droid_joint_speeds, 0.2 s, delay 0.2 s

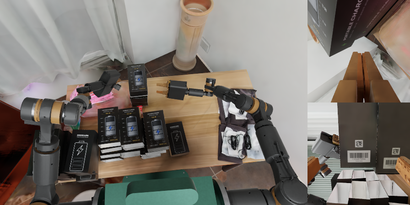R joints -17 85 116 33 -106 -73 132, 600 -47 156, 20 98 0, -1 0 -100, 72. L joints -47 106 97 -102 -108 -36 44, 645 173 196, 57 -45 -69, -41 57 -71, 0. Camera 24 15 1162, 44 -2 -90, -7 -100 -1

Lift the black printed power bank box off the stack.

[0.00, 0.00, 0.00, 0.00, 0.00, 0.00, 0.00, 0.00, 0.25, 0.12, 0.39, 0.61, 0.86, -0.56, -0.90, 1.00]
